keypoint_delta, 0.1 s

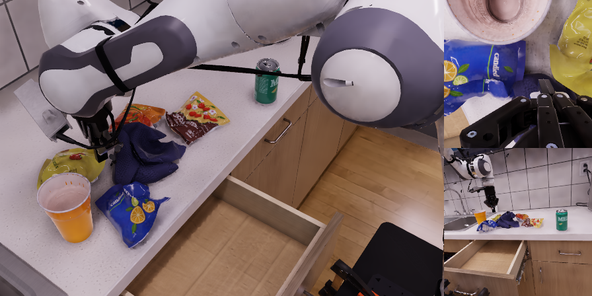R -230 650 632, -3 100 0, -64 -2 77, 0. Camera 949, 0 71 71, 100 0 0

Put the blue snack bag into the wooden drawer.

R488501503504499505510500498
